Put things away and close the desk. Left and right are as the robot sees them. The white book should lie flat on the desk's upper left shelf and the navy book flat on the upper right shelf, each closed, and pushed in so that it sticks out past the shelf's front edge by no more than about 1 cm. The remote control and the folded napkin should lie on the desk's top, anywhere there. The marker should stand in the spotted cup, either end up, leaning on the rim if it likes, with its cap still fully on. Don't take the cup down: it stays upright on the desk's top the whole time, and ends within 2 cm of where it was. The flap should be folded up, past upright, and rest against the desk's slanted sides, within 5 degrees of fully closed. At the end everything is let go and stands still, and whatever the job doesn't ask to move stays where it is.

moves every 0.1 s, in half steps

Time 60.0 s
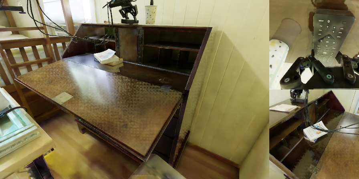C528 R495507527537586535416514553058e403453405

R502510497494500495490
R502510497494500495490
R502510497494500495490
R502510497
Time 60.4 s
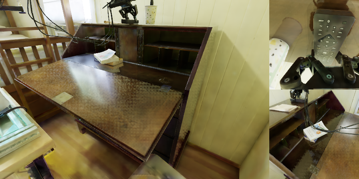C528 R495507527539586534417517553058e403453406

R501508496
R501508496499500502517
R501508496499500502517
R501508496499500502517
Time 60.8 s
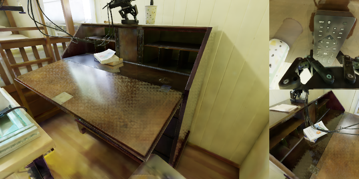C528 R496508526539586532417518553069e403453406

R501502498499500502511
hold
R496498502
R496498502
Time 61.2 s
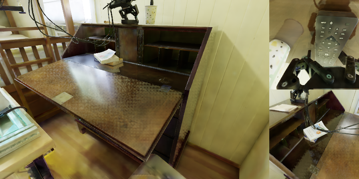C528 R496508526539586532417518553075e403454406

R496498502
R496498502
R496498502
R496498502
R496498502
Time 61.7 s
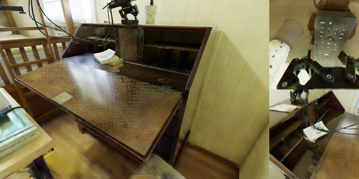C528 R496508526539587532417518553075e403454406

R477464477
R458428452
R438404416
R423390384
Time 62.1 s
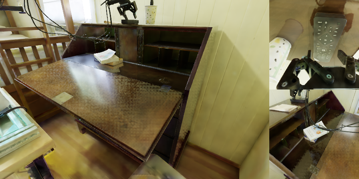C528 R492501524539586532417518552075e401448403

R433418394
R427428382
R423436374
R437456398
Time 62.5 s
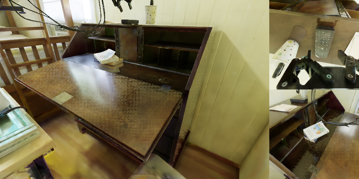C528 R485489511538587531417518552075e393433392

R455472422
R469488448
R482500468
R488506476
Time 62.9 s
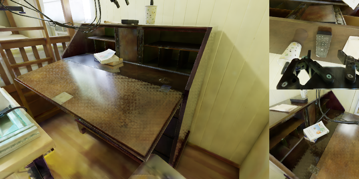C528 R481484505539586532417518553075e388427385

R489514481
R491518488
R494516495
R499510502
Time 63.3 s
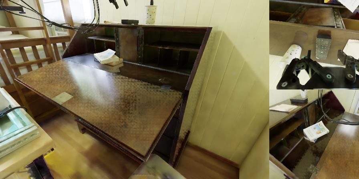C528 R479486502538586532417517553075e386425383

R502502504
R504498505
R504496505
R504496505
R504496505
R504496505
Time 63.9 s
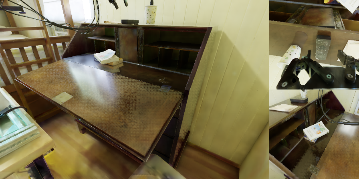C528 R479487503538587532417517552075e386425383

R504498505
R504500505
R503502502
R503504502
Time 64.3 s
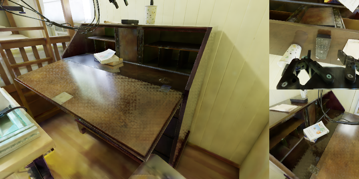C528 R480486503539586533417517552075e386425383

R502506501
R502506501
R502504501
hold
hold
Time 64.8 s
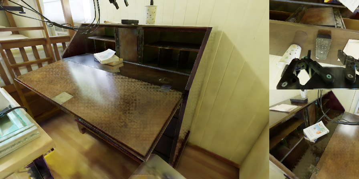C528 R480487503538587532417517552075e387426384

hold
hold
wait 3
R498502499e497498498
R495510496502500504500e498498496
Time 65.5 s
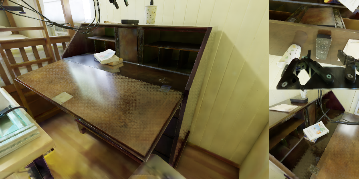C528 R480486503538587532417517552075e387426384

R489520491501500508500e498496496
R483534486502500514500e496496495
R477548477501500518500e495494491
R471560469501502521500e494492488
